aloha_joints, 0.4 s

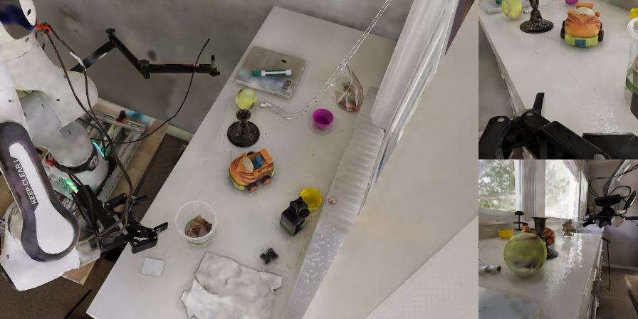R joints -29 -9 -29 -149 55 95 37, 343 -129 63, 49 79 -37, 84 -53 -2, 87. Camera 679 -485 1009, -18 50 -85, 94 33 0
[-0.505, -0.150, -0.499, -2.608, 0.965, 1.662, 0.641, 1.00]

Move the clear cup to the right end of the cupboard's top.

[-0.503, 0.076, -0.509, -2.401, 1.033, 1.551, 0.580, 0.99]
